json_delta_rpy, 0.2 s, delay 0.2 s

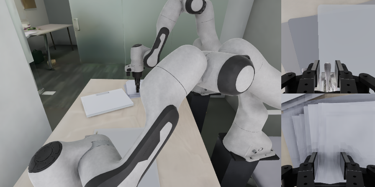R 489 -250 37, 0 0 -100, 6 -100 0, 32. L 644 620 39, -14 0 -99, 0 -100 0, 23. Camera 508 851 636, -3 -86 -50, -100 4 0

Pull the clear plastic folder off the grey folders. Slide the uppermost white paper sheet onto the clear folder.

{"right": {"position": {"x": 0.1, "y": 0.6, "z": 0.2}, "rotation": {"roll": 0.0, "pitch": 0.1, "yaw": 0.0}, "grip": 0.00}, "left": {"position": {"x": 0.2, "y": 0.0, "z": -0.4}, "grip": 0.00}}
